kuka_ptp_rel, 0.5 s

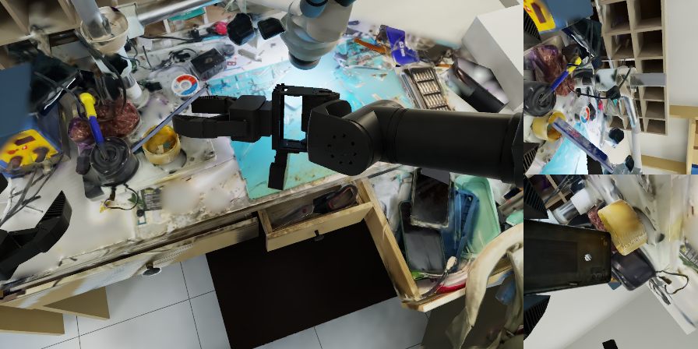R joints -97 -20 123 -83 53 10 -29, 510 161 163, 14 98 -15, -80 21 57, 77. L joints 25 9 50 -160 29 61 -35, 365 342 200, 93 -24 -27, -25 -97 0, 94. Camera 153 14 703, 42 1 -91, 3 -100 0

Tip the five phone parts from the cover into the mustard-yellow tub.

R: PTP_REL {A1 -1.28, A2 -0.87, A3 -0.30, A4 -2.49, A5 -0.70, A6 -0.22, A7 2.42}
R: GRIP(70.5)
